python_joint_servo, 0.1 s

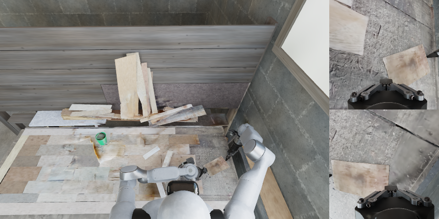R joints 36 56 -133 43 85 -37 -76, 489 -417 7, -27 26 -93, 45 -81 -36, 0. L joints 10 -81 54 -95 -128 -9 -60, 400 -246 6, 33 -52 -79, 10 -81 57, 0. Camera -97 48 1228, 67 0 -74, 0 -100 0
right.servo_j([0.636, 0.982, -2.324, 0.753, 1.485, -0.647, -1.326])
right.gripper.move(0.000)
left.servo_j([0.171, -1.406, 0.946, -1.666, -2.242, -0.156, -1.039])
left.gripper.move(0.000)

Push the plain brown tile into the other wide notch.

right.servo_j([0.677, 1.008, -2.418, 0.817, 1.588, -0.622, -1.288])
left.servo_j([0.168, -1.411, 0.943, -1.660, -2.245, -0.153, -1.039])
